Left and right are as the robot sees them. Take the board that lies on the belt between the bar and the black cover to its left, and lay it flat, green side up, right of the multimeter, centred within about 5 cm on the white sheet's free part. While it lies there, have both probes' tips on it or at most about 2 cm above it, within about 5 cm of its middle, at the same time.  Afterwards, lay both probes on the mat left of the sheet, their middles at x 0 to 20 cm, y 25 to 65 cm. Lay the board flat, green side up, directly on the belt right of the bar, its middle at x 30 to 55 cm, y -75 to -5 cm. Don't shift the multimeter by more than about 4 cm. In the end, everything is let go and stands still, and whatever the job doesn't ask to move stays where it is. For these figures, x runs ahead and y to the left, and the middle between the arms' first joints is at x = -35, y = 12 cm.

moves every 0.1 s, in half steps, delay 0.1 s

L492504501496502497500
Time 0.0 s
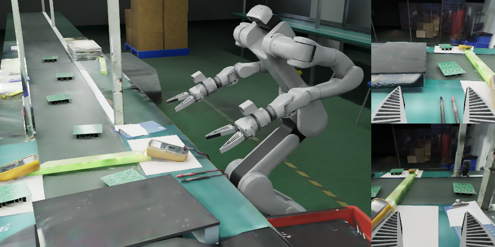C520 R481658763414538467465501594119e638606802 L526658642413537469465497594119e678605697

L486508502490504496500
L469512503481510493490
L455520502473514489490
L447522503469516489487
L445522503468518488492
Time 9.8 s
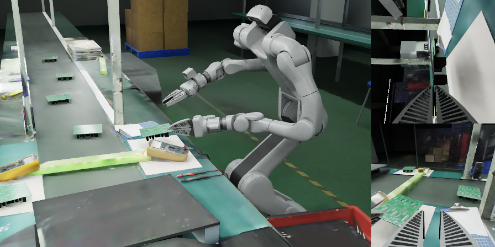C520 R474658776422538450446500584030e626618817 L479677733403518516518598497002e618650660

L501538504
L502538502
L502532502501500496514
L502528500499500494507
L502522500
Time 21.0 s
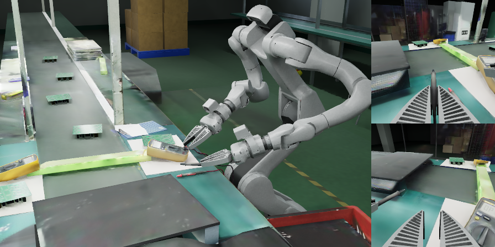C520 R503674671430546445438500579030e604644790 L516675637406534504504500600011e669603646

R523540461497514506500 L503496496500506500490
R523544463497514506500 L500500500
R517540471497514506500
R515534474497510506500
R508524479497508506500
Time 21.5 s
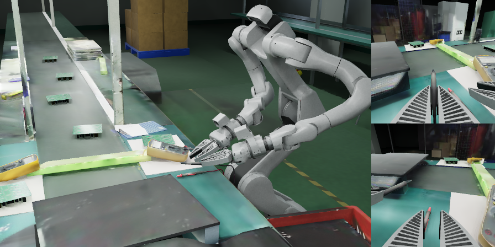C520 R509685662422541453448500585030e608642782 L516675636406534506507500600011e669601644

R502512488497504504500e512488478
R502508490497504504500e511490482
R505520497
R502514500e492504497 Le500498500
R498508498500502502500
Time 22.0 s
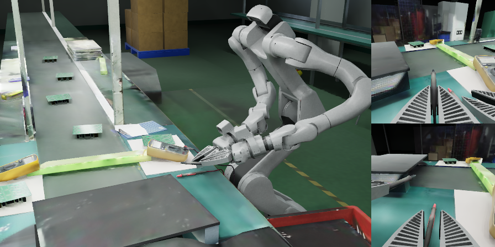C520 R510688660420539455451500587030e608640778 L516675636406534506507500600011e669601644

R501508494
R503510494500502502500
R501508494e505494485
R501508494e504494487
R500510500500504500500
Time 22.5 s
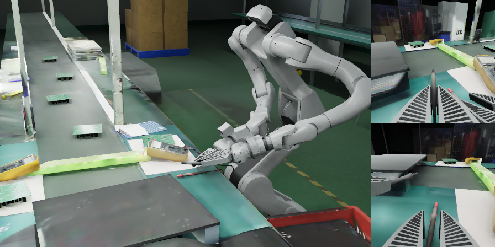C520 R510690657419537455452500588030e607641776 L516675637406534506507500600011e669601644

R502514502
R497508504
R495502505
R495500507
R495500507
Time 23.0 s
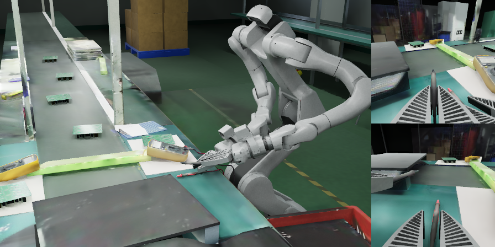C520 R511691657418537456453500588030e608640774 L516675637406534506507500600011e669601644

R495500507
R493500507
R495502505
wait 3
Re491506507 Le500498500
R504504503
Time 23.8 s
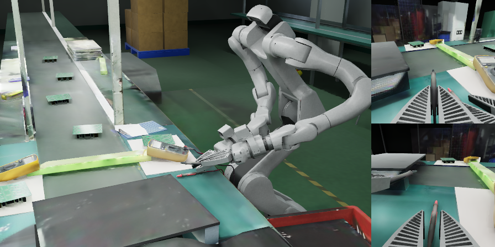C520 R510692659418538457454500589030e608640774 L516675637406534506507500600011e669601644

R507504497498500502500
R508506499
R508508499500502500500
R508508499
R507506495
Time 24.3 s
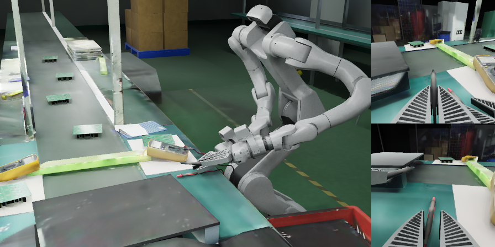C520 R511694660417537458455499589030e607641775 L516675637406534506507500600011e669601644

R505506495
R503508496
R501506496
R501508496
R500510498e502496490
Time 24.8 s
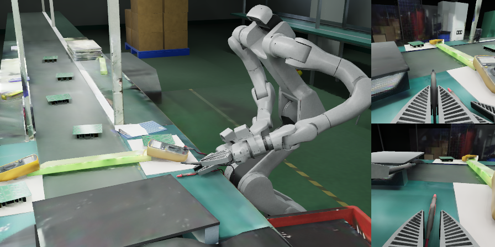C520 R512696659417537458454499589030e607641774 L516675637406534506507500600011e669601644

R498510498e502496490
R502512498
R500500500
R500500500
hold
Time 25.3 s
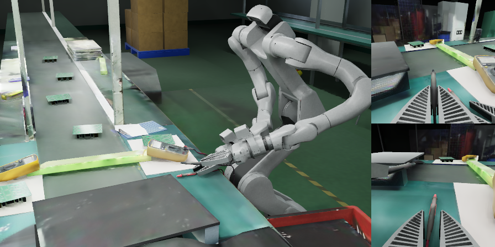C520 R511696659417536458455500589030e607640773 L516675637406534506507500600011e669601644

R502506500
R502504500500500500470
R502504500500500500470
R502502500500500500489
R502502500500500500490
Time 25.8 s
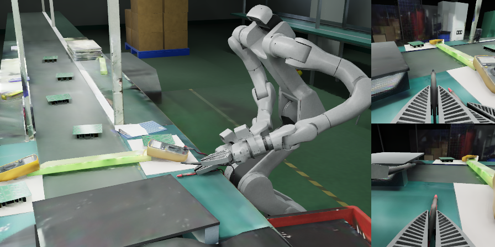C520 R511696659417536458455500589011e607640774 L516675637406534506507500600011e669601644

R502502500500500500490
hold
Re491506505 Le500498500
R499494504
R497486504
R495470515500496500490 L497498508
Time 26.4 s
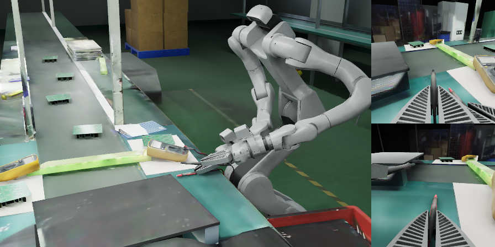C520 R511695660417536458455499589011e607641776 L516675637406534506507500600011e668601644

R496458524498494502490 L496494513500502498490
R496460538498492502490e525494555 L491490531498506498490
R492462545500490502490e524492563 L487488540499506496490
R489464553500490502490 L483486550499508496490
R487462553500488502490 L483486554499508496490
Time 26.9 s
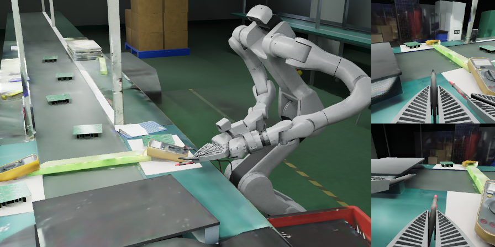C520 R508685669420534451448500586011e610640788 L513671645407536510510500599011e668600642

R487464553500488502490 L482486556499508496490
R489466553500490502490 L482488558499508496490
R489464553498490502490 L482490558498510498490
R489464551498488502490 L480490555498510498490
R489466551500488502490 L479492553499508496490
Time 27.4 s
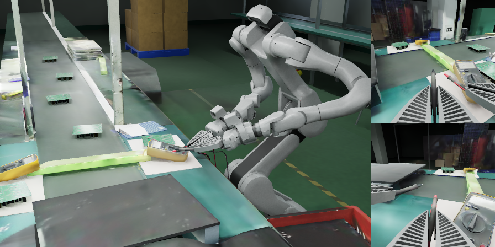C520 R503675682424532443440500580011e609639806 L508669659409538516517499598011e664600638

R491466551500490502490 L478494557499508496490
R491468551500490500490 L478494557498508498490
R491472553500492498490 L478494557498508498490
R490476555500494498490 L478496555498510498490
R490482555503494496490 L478496555496510497490
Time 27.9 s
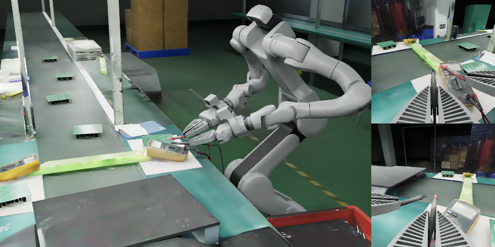C520 R499667696428532439435500576011e606634821 L503668674412541523524499597011e657604634

R490488555505496495490 L477496553496508497490
R492494557505498493490 L476494555498508500490
R492502557505500493490 L475496552498508500490
R492508557505502493490 L475496551496508497490
R490514555505504493490 L473496550496508497490
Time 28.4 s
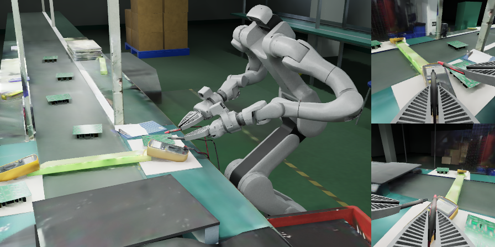C520 R494666712429538440435499576011e607628830 L499669689415544528531498595011e647612629

R490518555506504491490 L473496550496508499490
R490520557506502491490 L471498548496506499490
R490520557503504492490 L471500548496506497490
R490524555503504492490 L470500546494506497490
R489524555503504492490 L470502546494506497490
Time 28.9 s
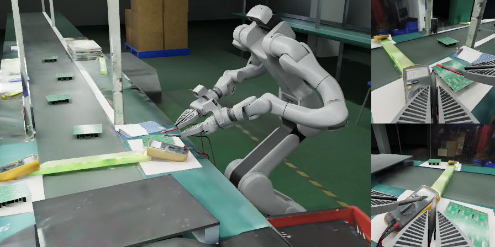C520 R489671727430545445438500578011e609622834 L494672704419548533537499593011e634623629

R489524555505504493490 L470506544496504497490
R489524555503504492490 L471510542497504495490
R488528557503504492490 L471516540495504495490
R489526553503506492490 L471516538495502495490
R493514531503504496490 L477508518
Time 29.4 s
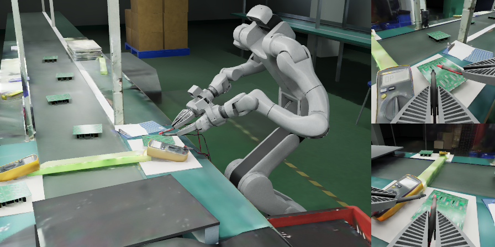C520 R485677741430551449441500581011e611619836 L490677718424554535541498591011e620634634

R494514525503502496490 L480506511496500499490
R493516529 L485516514494500497490
R495516528501502496490 L486514512
R496512522 L486508508496500497490
R495510515500502498490 L491510503
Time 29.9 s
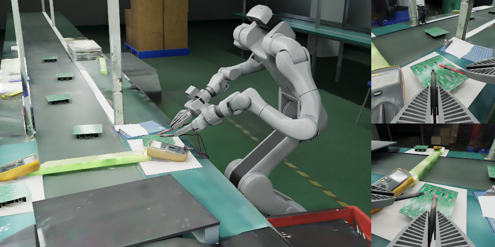C520 R483680748431554451442500582011e612618836 L487679722425557534541499591011e613640639

R498510512 L493510505
R496508510 L495512503
R497508508500500498490 L490506498e487498494
R497506506 L492504499e485496493
R497504504 L494504499498500500490
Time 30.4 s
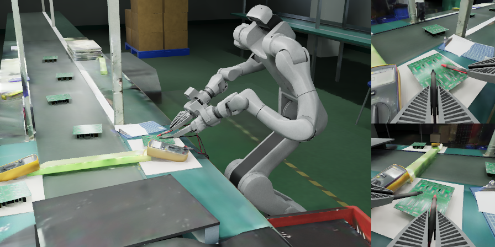C520 R483683750432555452443500582011e612618836 L486682723425557534541499591011e610641639

R496504501 L496506499
R496504499 L498508498
L498506498
R498498498 L496502497
R499498496 L496500497
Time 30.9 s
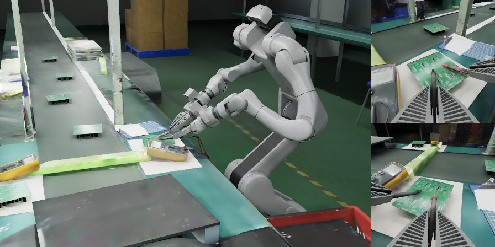C520 R483684751432555452443500582011e612618836 L486683724426558534542499591011e609640639

R499498496 L496498497
R499498496 L496498497
R499498496 L496500497
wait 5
L502492498
L503484494
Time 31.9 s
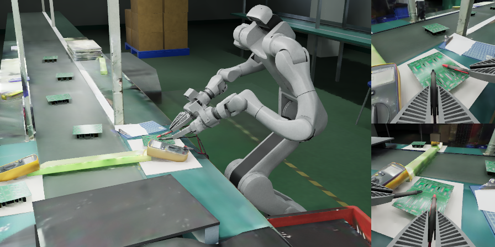C520 R483684751432555452443500582011e612618836 L486683723426558534542500591011e611640638

R501492496 L507472485503498507490
R501484494 L510464477507498509490
R506474479497500506490 L518466465506496511490
R508468467495498507490 L521468459506494513490
R514468454494496509490 L526478456504492511490
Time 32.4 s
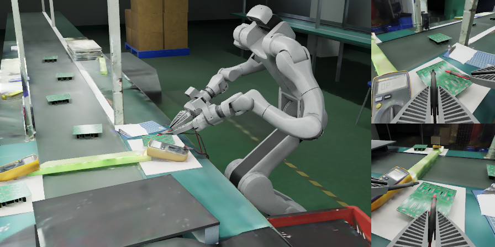C520 R483679746431552450442500581011e612618835 L487673716419549534538500592011e619634633

R517472448494496511490 L529484452505490509490
R516474444492496511490 L529490450505490507490
R514474444492496509490 L531496451503488505490
R512478443495496507490 L531500449501488504490
R510480443497496508490 L530502446503488505490
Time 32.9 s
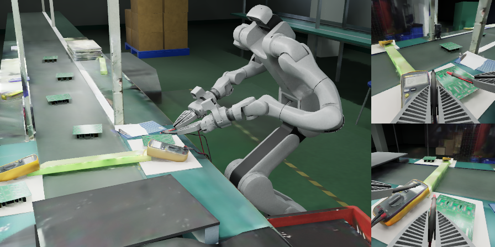C520 R489674731429543444438501579011e612619834 L492669702413541526529500596011e634622629

R508482441497498508490 L530506446502486502490e556464506
R510488441497498508490 L530510446502486502490e553470511
R510492443497496506490 L530508446504486503490
R508494443 L530510446502486500490
R508496443499498504490 L528510444500488500490
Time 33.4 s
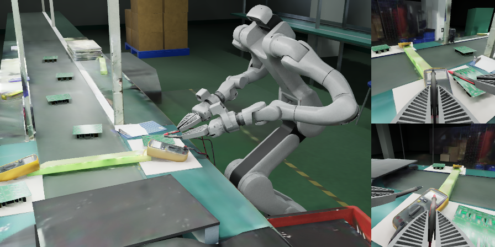C520 R494671714430538440435501576010e610626829 L498669687409537516517500599011e646613630

R508496443 L526510442502488502490
R508498443499498504490 L528516446502488502490
R506498442 L528518446502488500490
R508498443498498502490 L526520446500490500490
R506498440498498502490 L526522446500490500490e533488520
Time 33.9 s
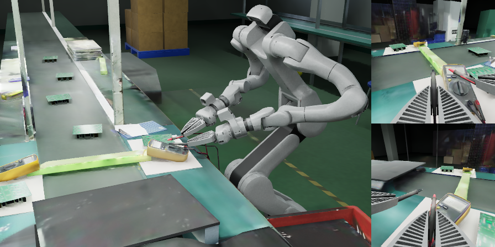C520 R498671698431536437433500574010e607634821 L504671672407535506507500600011e654607632

R508500441499498504490 L524524445500490500490e531492522
R508498441e500522453 L524526445502490500490
R508498443498498502490e500520451 L521528447502494500490
R508500441 L521530447500494500490
R512502439500498502490 L521534447500494498490
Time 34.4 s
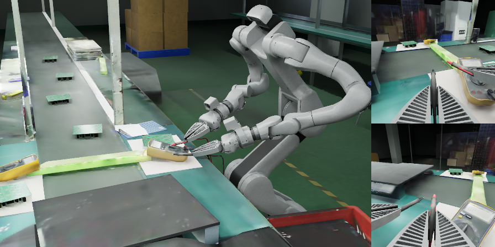C520 R503671681432534435431500572010e606639810 L509678659406535501501500600011e659605635

R508504441 L521534447500494498490
R508512443500500502490 L521534447502494500490
R508518443 L519532447502494500490
R507528450500504500490 L518532444500494498490
R505538458500508500490 L517530446500494498490
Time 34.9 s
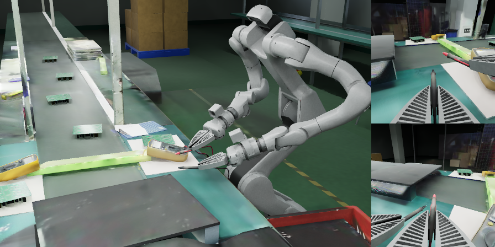C520 R507675667432534434430500572010e605643799 L514687647407536497497500600011e660605636

R503550470500510498490 L514530452502494500490e507514515
R501554482500510498490 L511528457502494500490e506516515
R499534492500506498490 L505516468
R499530494502504498490 L503510482
R497532495502506498490 L502512488
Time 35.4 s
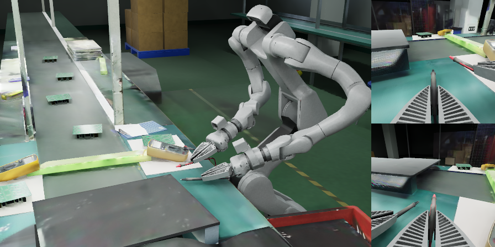C520 R507686662429535439435499576010e605644791 L517693638407536495494500600011e661607638

R498532498500506498490 L502512490
R500522498 L502508490
R500520500 L501504494
R498518502500504498490e506496487 L499504496
R495516503e506496487
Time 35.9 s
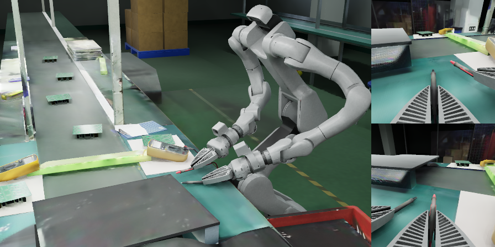C520 R508692660428535441436500577010e605644788 L517695637407536495494500600011e660608638

R495516505 L498500498
R497518508 L500500498
R497516508 L500502498
R495514507
R495514507
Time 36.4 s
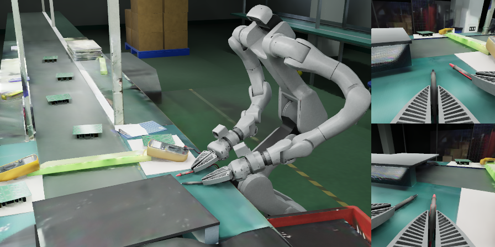C520 R508695660428536441437500577010e605643787 L517696637407536494494500600011e660609639

R493510507500504498518 L500500498500498500518
R493506507500504498518 L500500500500498500518
R493504507500502498515 L500500500500498500514
R493506507
R493506507
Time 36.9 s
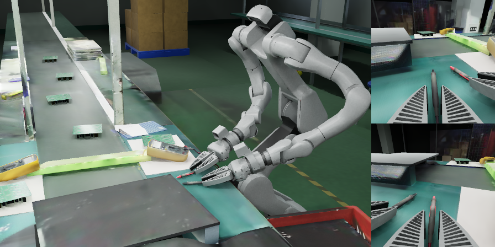C520 R508695660427536442437500578026e605643787 L517696637407536494493500600026e660609639

R497504504
hold
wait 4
R500492502 L500492500
R500484502502500502500 L502484500
R500468512507500505500 L509470497500500500505
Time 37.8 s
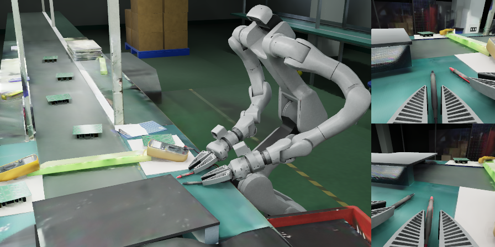C520 R506694661427536442438500578026e605643788 L517694637407536493493500600026e661607639

R500456522510498510500 L513458498500500500505
R500454533516496513500 L520454499502500498514
R499458540522496516500 L526454500502500498512
R500458545524496516500 L530458501502500498520
R500460547524496516500 L531462499502500498515
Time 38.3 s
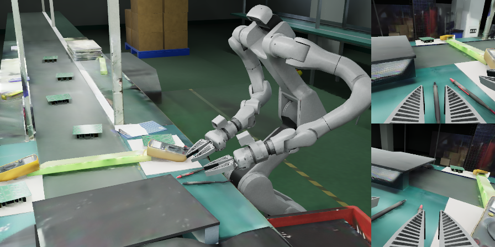C520 R504682670424535446437480575026e606643793 L521681636407535493493501600047e665598638

R498464548524496516500 L526474500502500498512
R497468550524496516500 L518484501502500498506
R495472554525496519500 L508490501
R492476556525494519500 L504496501
R490480557526494517500
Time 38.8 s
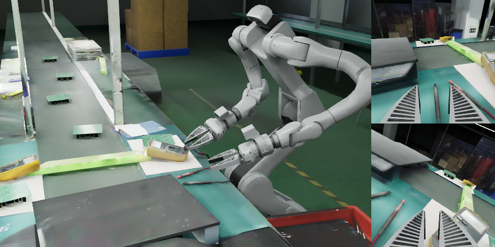C520 R502675684420535451440455566026e604643803 L524677636407536494493501600058e668591639

R488484559526496517500e485496542
R488490561526496517500e485494542
R492496559526496517500
R492502559526496515500
R490502559526496515500
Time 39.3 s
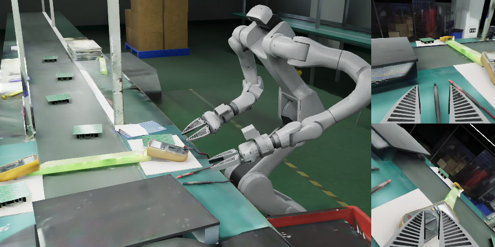C520 R498673700416534457446433551026e599642814 L525677636407536494493500600058e668591639

R488504561526496515500
R489508561526496515500
R490510559526496515500e499478542
R490512559526496515500e507474540
R496524560527496511500
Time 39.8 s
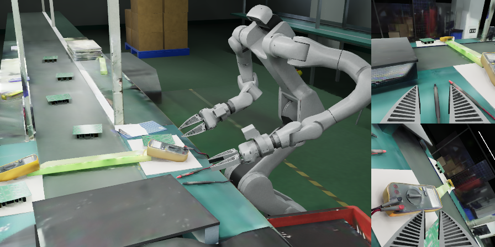C520 R494674715413532462456417532026e594639824 L524677636407536494493500600058e668591639

R494524560529496511500
R491524563528496513500
R492524559528496513500e515472529
R492522557527496511500e527472523
R508532546524496504500
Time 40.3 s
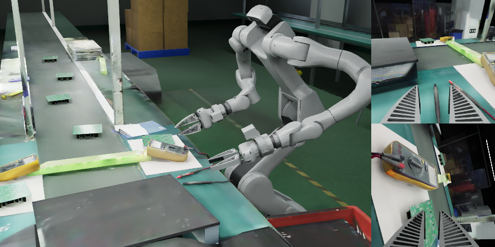C520 R490679731410531468465407510026e593634832 L524677636407536494493500600058e668591639

R504522533517496505500
R499514530513498504496
R497510528513498504500e528484503
R498510524511500504500e537484498
R516520513508498499500
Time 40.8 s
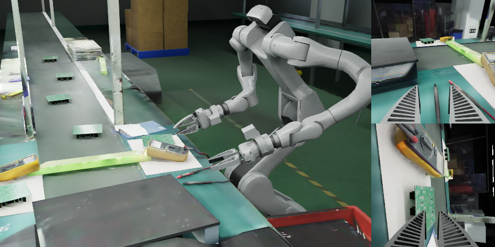C520 R489682739410531470469405498023e595630835 L524677636407536494493500600058e668591639

R506512511508498501500
R502506511506498503500
R502504511506500503500e525490496
R504506511e530490493
R511512506504498499500
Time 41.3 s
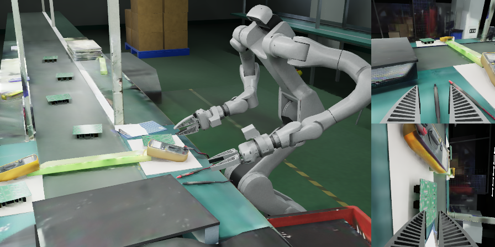C520 R488684742409530472471405493023e598629835 L524677636407536494493500600058e668591639

R507508507
R504504503
R506504499e513496496
R506504499e515496494
R509504497
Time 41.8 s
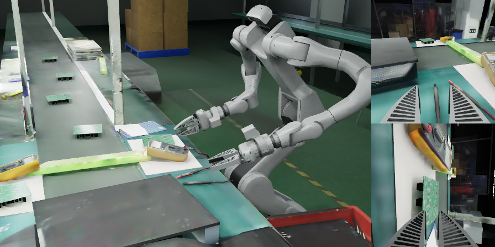C520 R488685743409531472471405492023e600628835 L524677636407536494493500600058e668591639

R507502497
R504500499
R504500499
hold
hold
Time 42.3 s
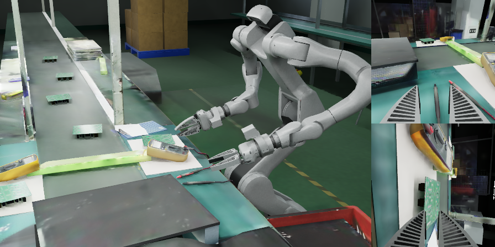C520 R489685743409531471471405491023e601628835 L524677636407536494493500600058e668591639

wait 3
R494506499502500500500
R488510498
R479518494
R471522491
R469516491e496520479
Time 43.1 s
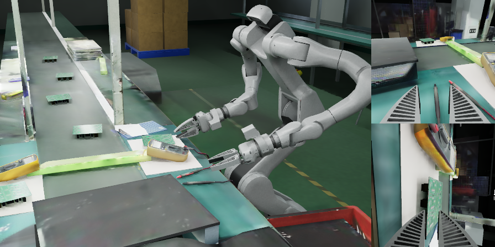C520 R487689742409531471470405490023e601629833 L524677636407536494493500600058e668591639

R467510490e495518481
R473512489
R471508491
R475504494
R479504494
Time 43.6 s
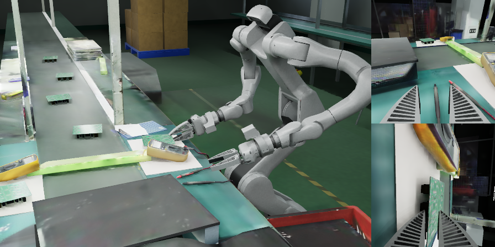C520 R481690740409531471471405490023e599633830 L524677636407536494493500600058e668591639

R486504498500500500477
R492502499500500500477
R496500499500500498492
R496502499500500498493
R496502499500502500493
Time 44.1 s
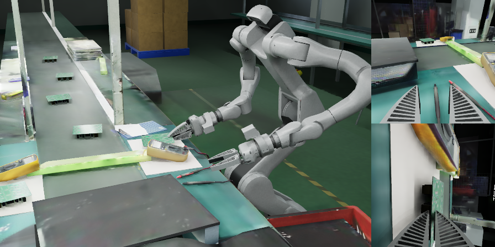C520 R479691740409531471471405490008e598634829 L524677636407536494493500600058e668591639

R490492500499502504493
R487484502497500508493
R477466504496500513493
R471458505495500517495
R477466506495500515500
